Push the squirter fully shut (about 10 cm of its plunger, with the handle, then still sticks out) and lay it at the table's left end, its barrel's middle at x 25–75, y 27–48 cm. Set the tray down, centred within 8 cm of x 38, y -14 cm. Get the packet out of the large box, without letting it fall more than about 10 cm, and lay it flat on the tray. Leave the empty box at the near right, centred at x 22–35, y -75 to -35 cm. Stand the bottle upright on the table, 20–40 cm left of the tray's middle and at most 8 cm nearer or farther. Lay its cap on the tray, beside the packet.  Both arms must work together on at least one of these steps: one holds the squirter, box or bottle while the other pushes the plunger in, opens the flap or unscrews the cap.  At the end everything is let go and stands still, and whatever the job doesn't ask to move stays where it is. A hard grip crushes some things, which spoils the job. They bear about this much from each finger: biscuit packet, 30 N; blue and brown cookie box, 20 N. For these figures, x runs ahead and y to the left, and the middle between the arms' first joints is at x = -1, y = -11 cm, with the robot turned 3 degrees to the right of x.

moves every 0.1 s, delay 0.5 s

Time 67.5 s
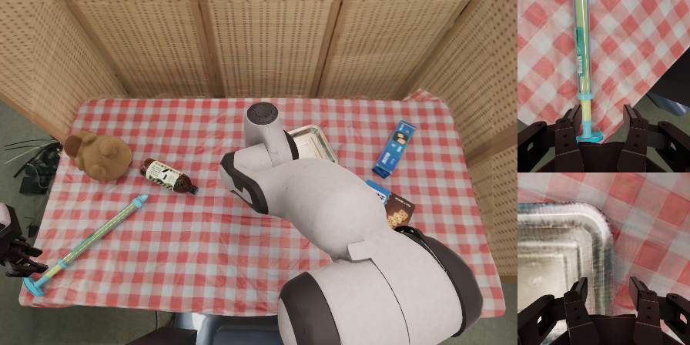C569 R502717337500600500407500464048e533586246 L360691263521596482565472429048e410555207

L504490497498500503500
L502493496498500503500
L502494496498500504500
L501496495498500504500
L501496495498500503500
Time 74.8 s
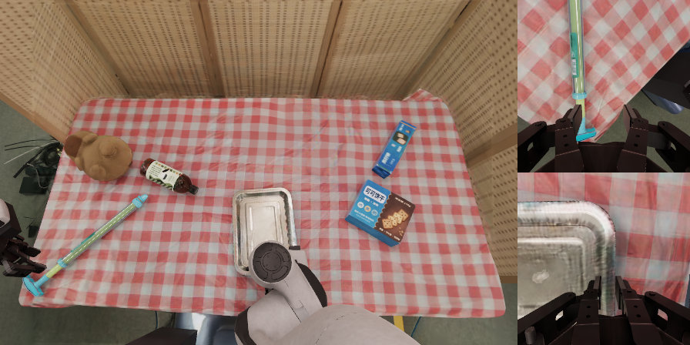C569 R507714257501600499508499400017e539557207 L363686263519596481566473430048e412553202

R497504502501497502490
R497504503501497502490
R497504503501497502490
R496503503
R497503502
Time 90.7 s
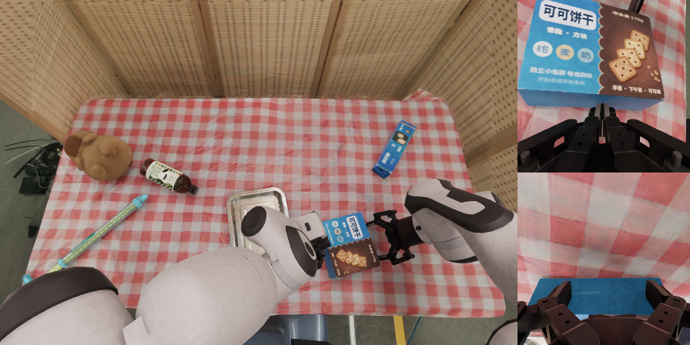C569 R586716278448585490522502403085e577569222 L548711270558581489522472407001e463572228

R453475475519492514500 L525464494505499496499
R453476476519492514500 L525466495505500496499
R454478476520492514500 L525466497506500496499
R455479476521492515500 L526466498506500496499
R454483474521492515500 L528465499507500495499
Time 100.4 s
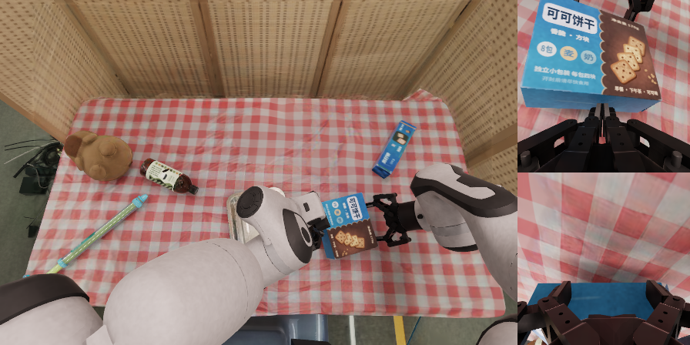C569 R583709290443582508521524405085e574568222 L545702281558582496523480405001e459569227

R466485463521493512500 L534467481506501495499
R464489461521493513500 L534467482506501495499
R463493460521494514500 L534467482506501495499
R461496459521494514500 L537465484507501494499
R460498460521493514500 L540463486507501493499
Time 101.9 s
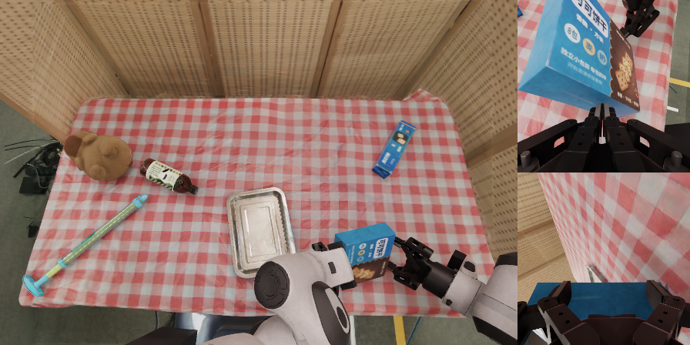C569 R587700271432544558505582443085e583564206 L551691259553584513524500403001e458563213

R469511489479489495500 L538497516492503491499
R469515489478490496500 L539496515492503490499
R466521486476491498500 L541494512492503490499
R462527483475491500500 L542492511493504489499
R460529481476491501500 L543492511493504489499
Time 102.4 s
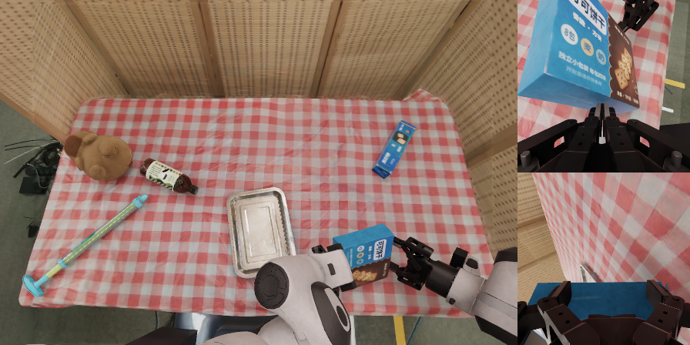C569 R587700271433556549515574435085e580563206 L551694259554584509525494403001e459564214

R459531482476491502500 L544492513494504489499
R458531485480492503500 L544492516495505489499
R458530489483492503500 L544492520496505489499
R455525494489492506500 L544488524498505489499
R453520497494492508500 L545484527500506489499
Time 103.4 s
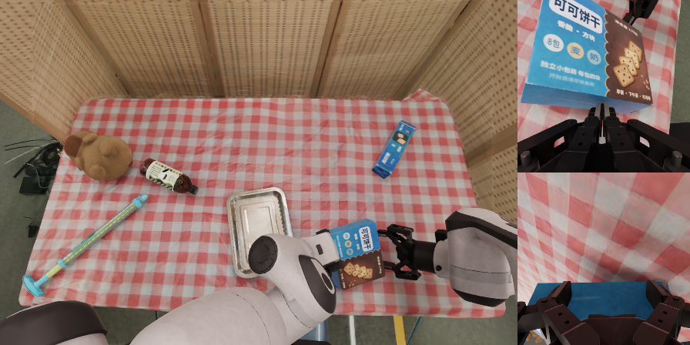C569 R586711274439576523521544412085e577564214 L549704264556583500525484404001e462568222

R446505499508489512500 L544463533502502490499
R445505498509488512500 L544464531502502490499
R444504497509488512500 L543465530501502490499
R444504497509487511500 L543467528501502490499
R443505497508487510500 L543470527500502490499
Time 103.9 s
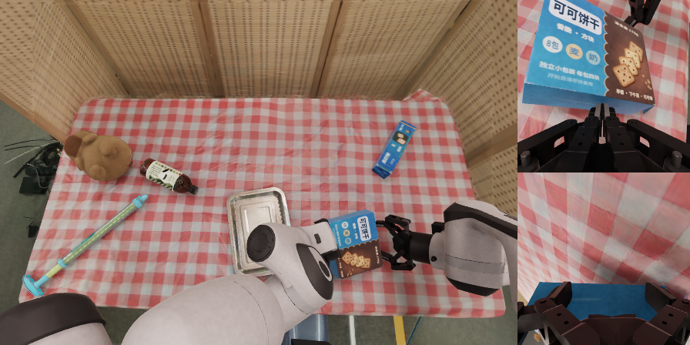C569 R585711282438573530517549414085e579566216 L549703272556583504524488404001e461569223

R446508495505486508500 L541474526499502491499
R450511493502486506500 L539478526498502491499
R456513490496487504500 L538483525495502491499
R460515489491488501500 L537488524494502491499
R462516488485489500500 L535491524493502492499
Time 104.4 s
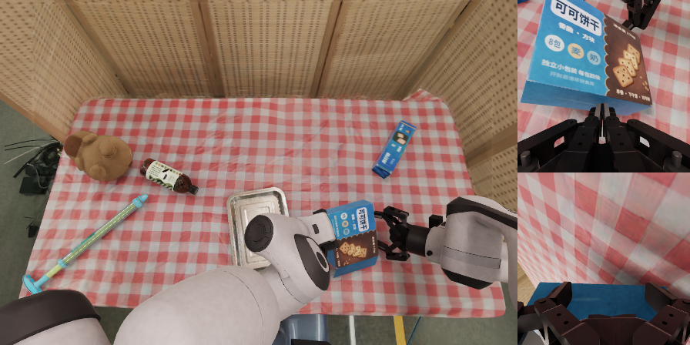C569 R583710290436567537515558420085e580568218 L547701278556583506524491403001e461569225

R464517489480489498500 L533494523492502492499
R463516488477489499500 L531495522491502493499
R463516488475489499500 L530497521491501493499
R465517488473490499500 L531497518490501493499
R467518487473491499500 L532497516490501492499
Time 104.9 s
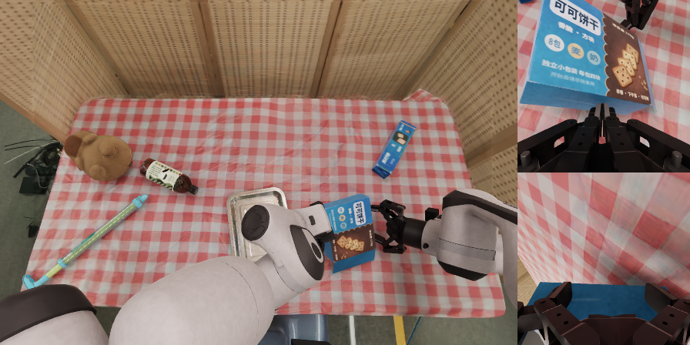C569 R582711293436569534517556419085e580569220 L546702282556583504523488404001e460570226

R469520487472492498500 L534496514491502492499
R471520486472492499500 L536495512491502492499
R471519485473493499500 L538491509492503492499
R471518484474493500500 L541488507492503492499
R469514484479494501500 L542481507494503491499
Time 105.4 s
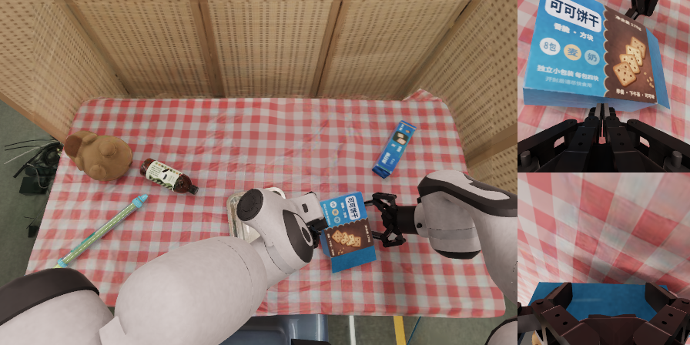C569 R580713295442581510523528407085e576571225 L544707285557582495523478405001e460573231

R466510484483494503500 L544476506496502491499
R471504488489496504500 L536481504496501493499
R476500491493497504500 L530486502496501494499
R479497493496498504500 L526490500495501495499
R482496495497498504500 L522493499495500496499
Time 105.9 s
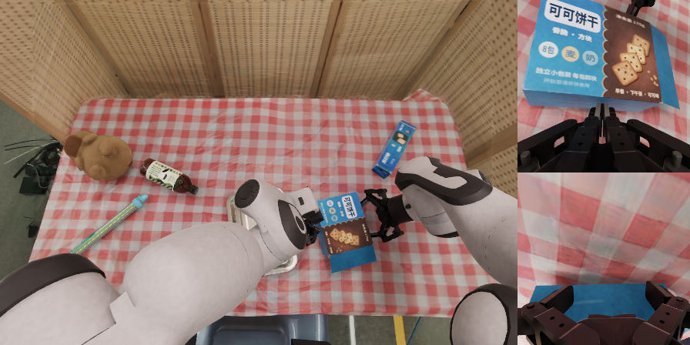C569 R581717294448585490526504403085e574574231 L544710286559580490522473406001e461575234

R485495496497499503500 L520495498495500496499
R487494497498499503500 L518496498495500497499
R489493498 L516497497495500497499
R491492499499499502500 L514499497495500497499
R493492500500500502500 L512500496495500498499
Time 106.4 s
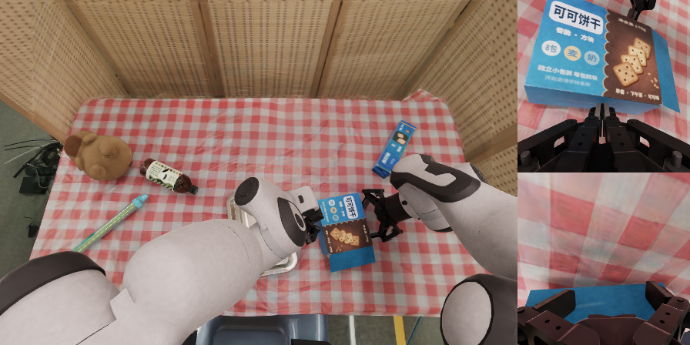C569 R581718293449585486526499403085e573576233 L544710287559580490522472406001e461575235

R494491501 L510501496495500498499
R494492500 L511500496495500498499
R493493499 L511499497495500498499
R493495499 L512497497496500498499
R493495498 L513495498496500497499
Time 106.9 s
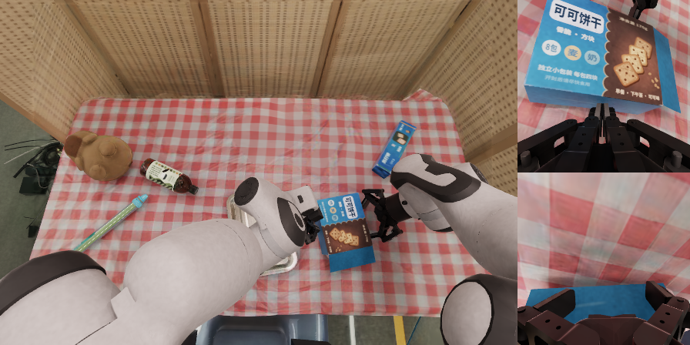C569 R581718293449585486526499403085e573576233 L544711287559580490523472407001e461575235

R493496498 L513494498496500497499
R493497498 L513494498496500497499
R493497498 L513494498496500497499
R493497498 L513494498496500497499
R493497498 L513494498496500497499
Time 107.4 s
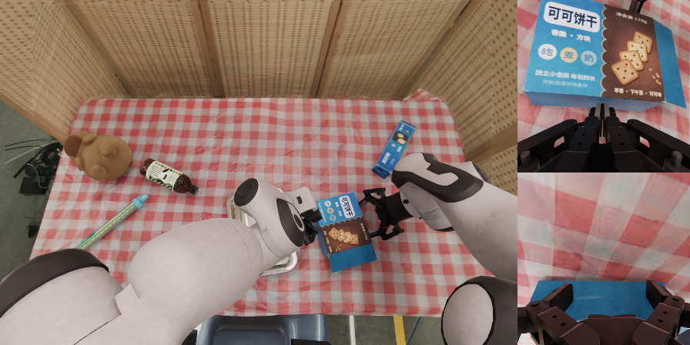C569 R581716294449585487525500403085e573575232 L543712286558581489523471407002e461576235

R493497498 L513494498496500497499
R493497498 L513494498496500497499
R493497498 L513494498496500497499
R493497498 L513494498496500497499
R485501493498498503500 L518493498497501497499
R477505488496497504500 L522491498497501496499
R469496486495497505500 L527478496497503495499
R460488483494496506500 L532464495497504494499
R458481485495497506500 L526457495498504494499
R455474486496498506500 L521451496498503494499
R453471488497499505500 L513448497498503494499
R451471489499500503500 L506447497498504494499
R445475486500500503500 L498451495498505495499
R441479483501499503500 L492455492498505495499
R436485480501498503500 L487460490498505495499
R433490478502498503500 L483464488499506496499
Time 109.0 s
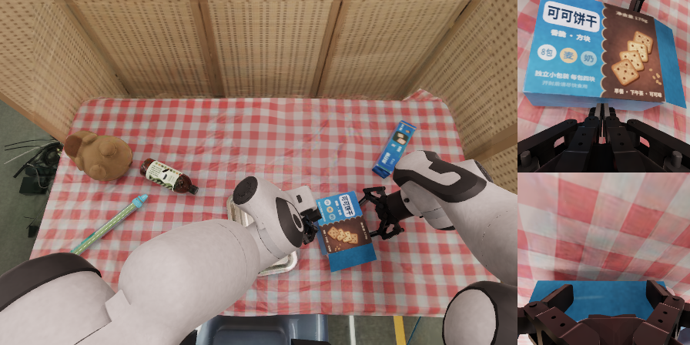C569 R578711294448584487525500403085e571572229 L541707287558581490522473406002e458572233

R432493477502498503500 L481468488499506496499
R432495477503497503500 L480469489499507496499
R433496477504497502500 L481471489499506495499
R434496477504497502500 L481471489499506495499
R435496478505497502500 L481472489500506495499
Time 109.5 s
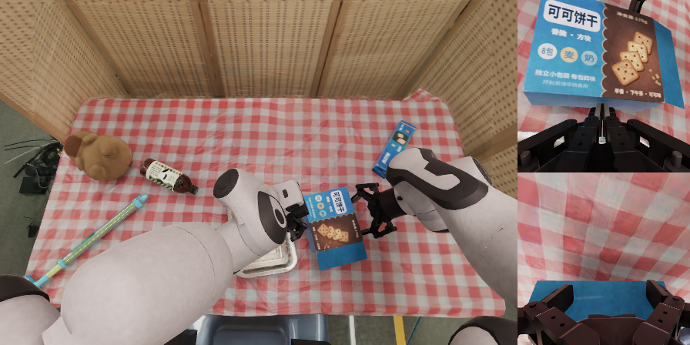C569 R568704294447584490524504403085e566567224 L530700287558581489520473406002e452567228

R436496478505497502500 L480473489499507495499
R437496479505496502500 L480473489499507495499
R437496479505496501500 L480473489499506495499
R438496481506496501500 L479474489499506496499
R439495482506496501500 L479475488499506496499
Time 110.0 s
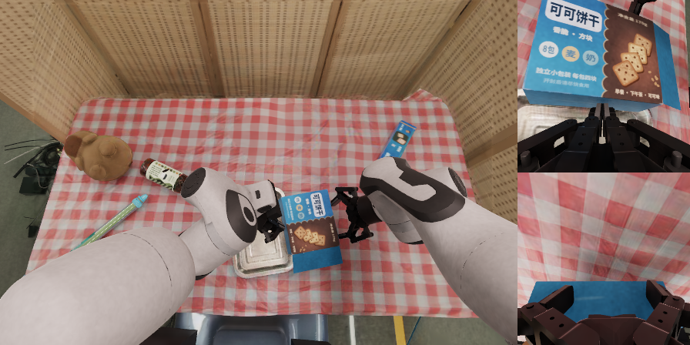C569 R549703291445584497520509402085e560562218 L512698286557582489517475405002e444561223

R441495483506496501500 L479476487499506496499
R443494485507496501500 L479478487500506497499
R449493487509496501500 L483479490501505497499
R454493488511496501500 L488480492503504498499
R464492489514496502500 L501479491503503497499
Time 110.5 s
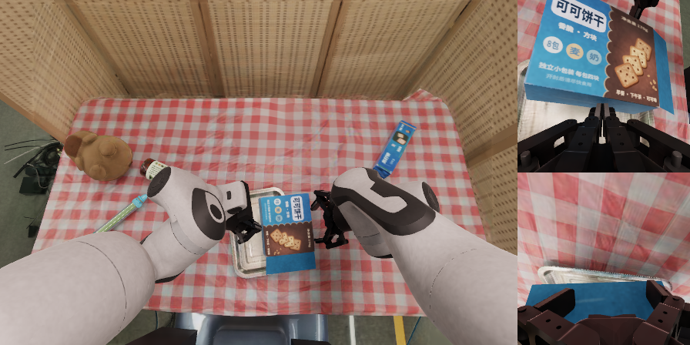C569 R534702288445583502518514403085e554559214 L497696285556582488514476404002e438558219

R471491490516495503500 L512478489503503497499
R476490490518495504500 L520478488504503497499
R478489491520494506500 L524479488505502497499
R481490492522494506500 L525481487505502497499
R483490493522495506500 L526482486505502497499
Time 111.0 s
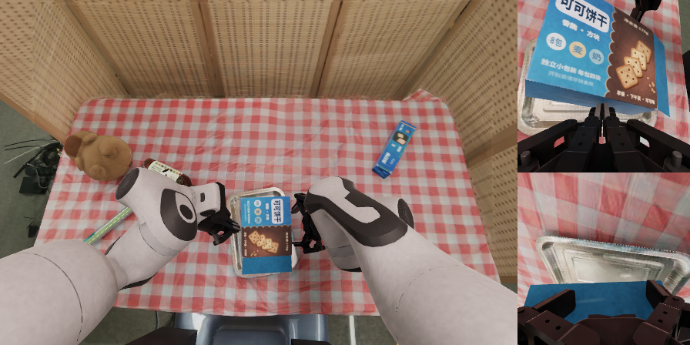C569 R521700287443581512514524404085e550557210 L484694285555583490513480403002e433556214

R484494491522495506500 L525483486505502497499
R486497490522495506500 L525484485506502497499
R485502487521495505500 L524485485506502498499
R484507483520494505500 L524486485506502498499
R483506486520494504500 L524486487505502497499
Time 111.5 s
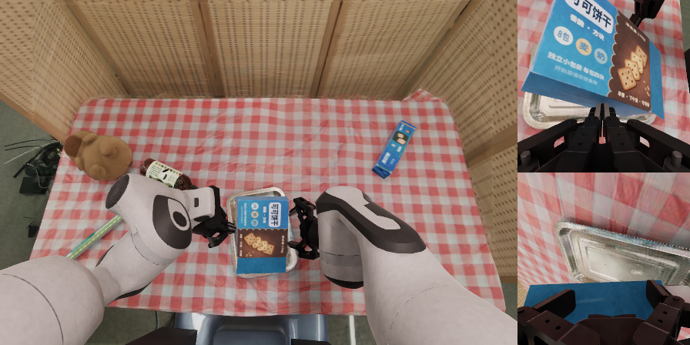C569 R520698286440572534510549413085e548556207 L483692284555584496512488402002e432554209

R481505489520493503500 L524486489505502497499
R478500499519492502500 L525487496503502496499
R475495508518490501500 L527487502502502496499
R473494513511489499500 L525489507499502496499
R472494517506489498500 L525490511496501495499
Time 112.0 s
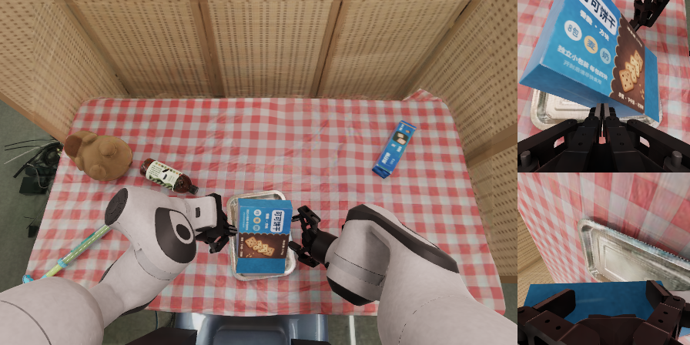C569 R521698285438558552505569428085e550556206 L484691282554584503512496401002e431554205

R470495522499489497500 L522490517494501495499
R467497526493489497500 L520491522492501496499
R464499529487490496500 L517492526490502496499
R462500533483491497500 L516492530489503497499
R462503535481492497500 L516494532488503497499
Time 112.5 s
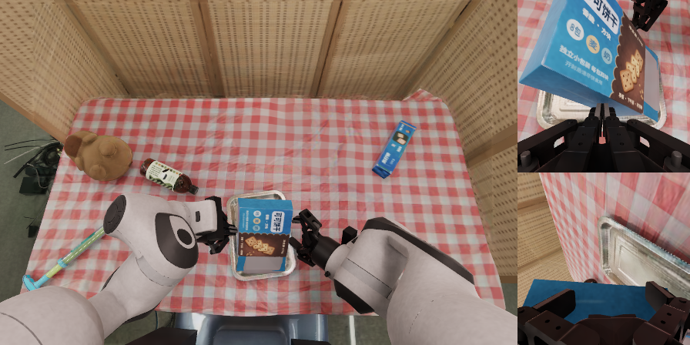C569 R521695288437550559506579439085e551556207 L484689284554584506513499401002e431553205

R462506536480493497500 L517496533488503497499
R464512538479494497500 L519500534487503497499
R466516539479495498500 L520503534487503497499
R464520538479495499500 L521507534487503497499
R463522538480495500500 L521509535488503497499
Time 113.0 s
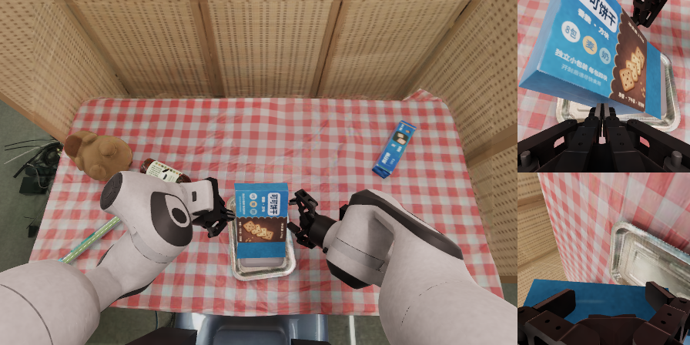C569 R518692299437559550511571430085e550557210 L482687295554584504514496401002e432555211

R461524536480495500500 L523510534488504497499
R460525536481495499500 L525510533488504497499
R461523532483495499500 L529508529489504496499
R461521529485495499500 L533505525490504496499
R461516520488495500500 L538499516491504495499
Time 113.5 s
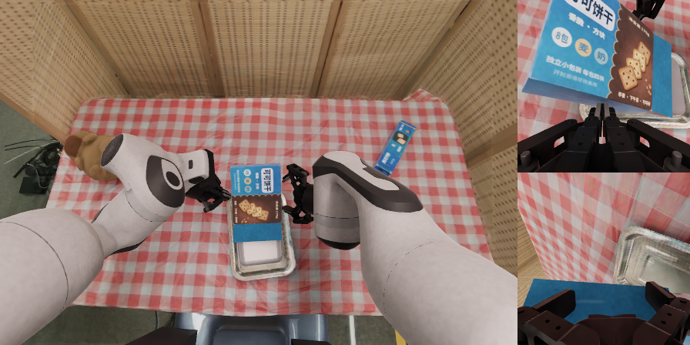C569 R515693312438571533515551416085e550561218 L478689309554584497514488402002e433559223

R461512512491495501500 L543493508492504494499
R469508507494496502500 L538490500493503495499
R475504503496497502500 L533489496494501495499
R479502502498497502500 L529488493494501496499
R482501502499498502500 L526489492494500496499
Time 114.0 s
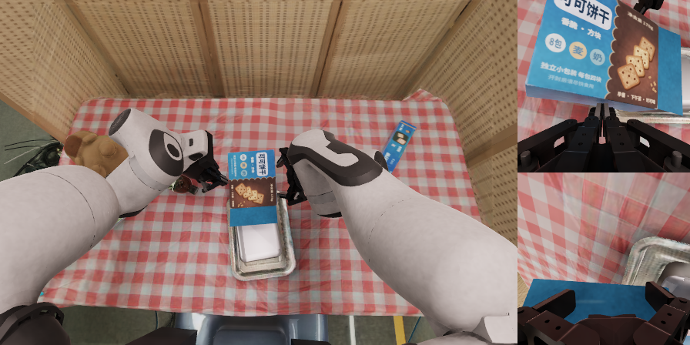C569 R513699324442579518517533407085e550568229 L476695321554584491512482402002e435566235

R485501503 L524490492494500496499
R488501504499499501500 L522490492494499496499
R490500504 L520491492495499496499
R493500505500500500500 L517491492495499497499
R496500506 L515491492495499497499
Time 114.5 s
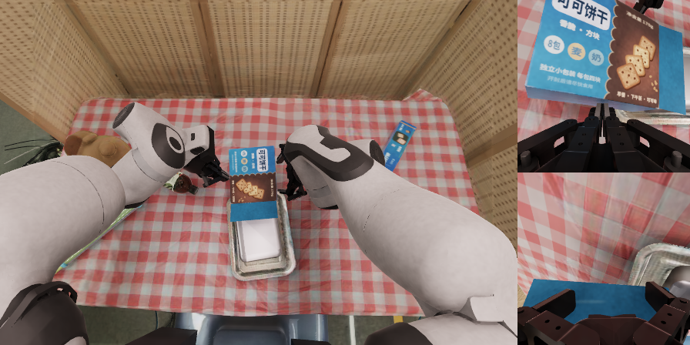C569 R513700325442580517516531406085e550569231 L477696323554584490512481402002e435568238

R496500506 L515492492495499497499
R496500506 L515492492495499497499
R496500506 L515492492495499497499
R496500506 L515492492495499497499
R496500506 L515492492495499497499
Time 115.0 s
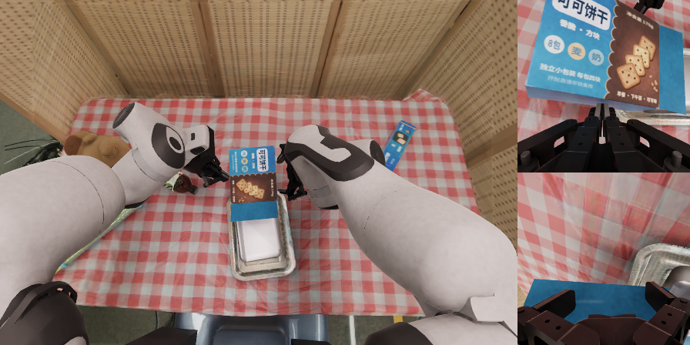C569 R514700325442580517515531406085e550569231 L477696323554584490513481403002e435567237

R496500505 L515492492495499497499
R496500505 L515492492495500497499
R496500505 L515492492496500497499
R496500505 L515492492496500497499
R496500504 L515492492496500497499
R496500504 L515492492495500497499
R496500504 L515492492495500497499
R496500504 L515492492495500497499
R496500504 L515492492495500497499
R494498495498498500500 L525487481494501496499
R492496485495497500500 L535482471493503496499
R492495484495497500500 L537480469492503496499
R499489479494498500500 L540476469493501496499
R505484476493498500500 L542474471494499497499
R513482469491498499500 L547474467494498497499
R519481464490498499500 L551474464494497497499
R513485468492499499500 L544479469495498497499
R514490465493498500500 L545485467495498497499
R516495462493497500500 L545490464495498498499
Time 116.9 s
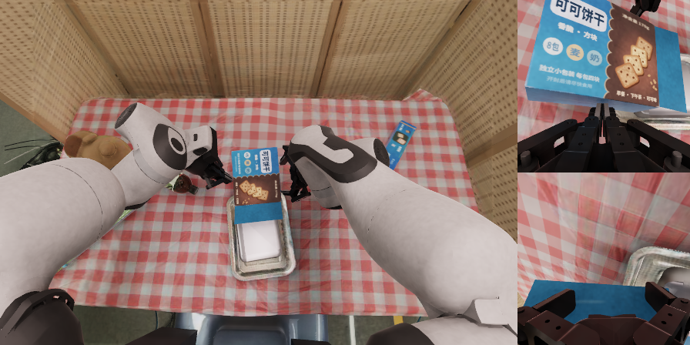C569 R517699323443581513516527405085e550568230 L480693320555583489512478403002e435566235

R513497465494497500500 L542493467496498498499
R517499462494497500500 L545495465496498498499
R520499460494496500500 L546496463496498498499
R517498463495496500500 L543495466496497498499
R520498462495496500500 L544497464496497499499
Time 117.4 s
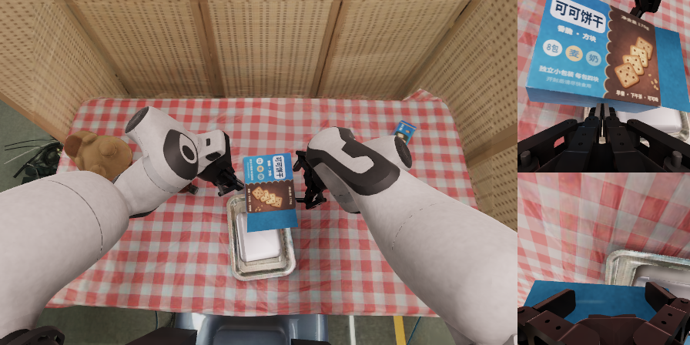C569 R527695315444583506516518403085e552565225 L490689312556582486513475404002e437563230

R522499460495496500500 L545498463496498499499
R518498463496496501500 L541498466496498499499
R519499462496496501500 L541502463496498499499
R521499462496497501500 L541506461495498500499
R519499464496497501500 L538507462495498500499
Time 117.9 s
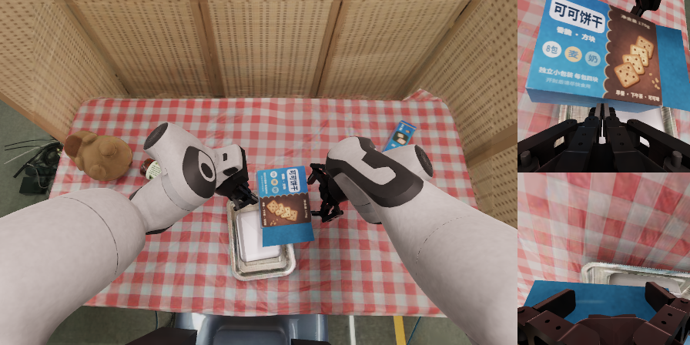C569 R537697305445584500517511402085e554563221 L500691302557581484513472405002e439562227

R521500463497497501500 L540510461495498500499
R524502462497497501500 L542512460495499500499
R521502465498497501500 L539512464495499500499
R522505463497497501500 L543509467496500499499
R522508461497497502500 L546505471497500499499
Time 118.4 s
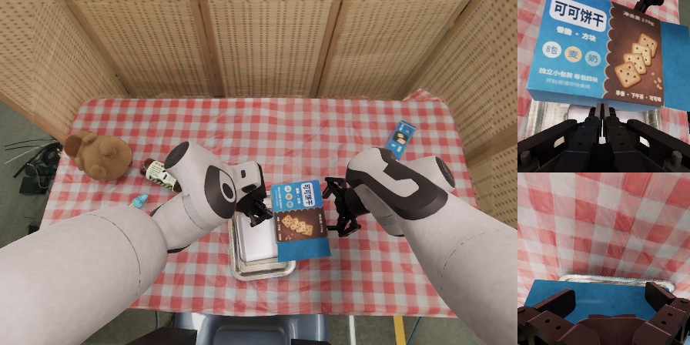C569 R548698293445584494517504402085e557561218 L511694291556581483514470406002e442562226

R520509462497497502500 L546501476499500498499
R520513459497497502500 L549498478
R520517457497497502500 L552496480500500496499
R518519457496497502500 L552495482500500496499
R521522458497497502500 L555498480500499496499
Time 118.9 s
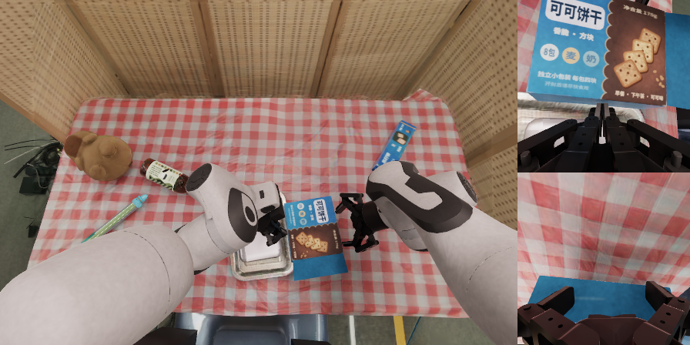C569 R558700283446583490517500401085e559560216 L520699281556581481514468406002e446563225

R524524460498497501500 L556501479500499496499
R519522466499497501500 L551502481500499496499
R520523471500497501500 L551508480499499496499
R521525477502498500500 L550513479499500496499
R517527483503498500500 L546519480499500496499
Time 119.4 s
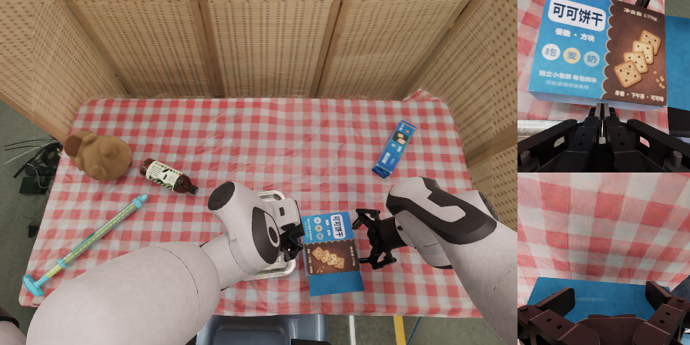C569 R569704273446583488515496401085e563561215 L531701272556581481512469406002e451564224

R514529489503498500500 L543523481498500496499
R504528493503498501500 L536521486498500496499
R496526497502497502500 L530517492498500496499
R490519498501497502500 L526507496498501495499
R485514496500497503500 L524499499499501495499
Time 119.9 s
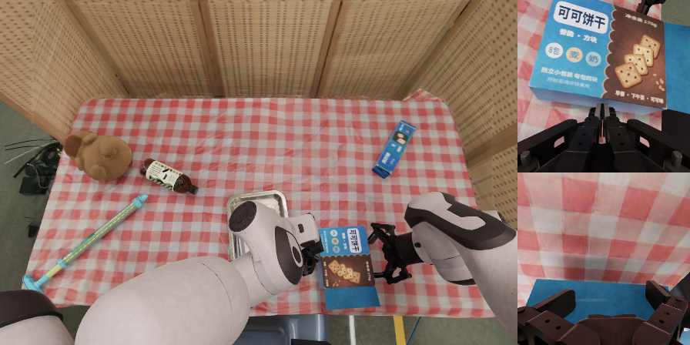C569 R579710265446583489514496401085e567563217 L542705264556581482514470406002e456567226

R491504500502498502500 L516500497498500497499
R498497505503499501500 L508503495497500498499
R503496506504499500500 L503506494496500499499
R507495508504500499500 L499508493496500500499
R510495507504500500500 L495506493496500500499
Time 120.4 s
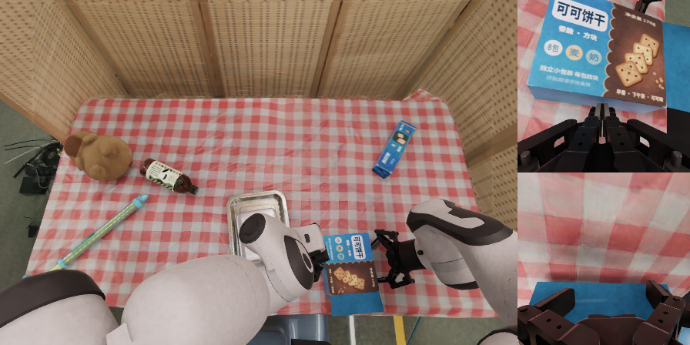C569 R583717263447584489514496401085e570566221 L545712261557581482514470406002e460571229

R515495504503499500500 L491503493497500499499
R519485502 L487488494497500499499
R525475501 L482475494
R527455500 L482453494
R526439499 L482434493
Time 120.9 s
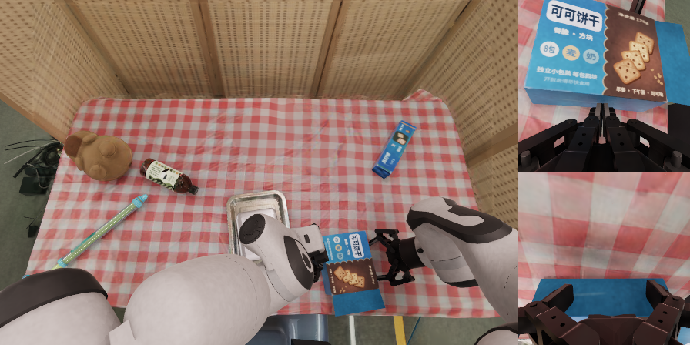C569 R583716265447584491514498401085e570566221 L544713260556581482514469406002e460571229

R522438497 L483432491
R518444496502501497500 L482438490
R514464494501501497500 L482459488497501501499
R512482492 L482479488497501502499
R510496490 L484493489496501502499
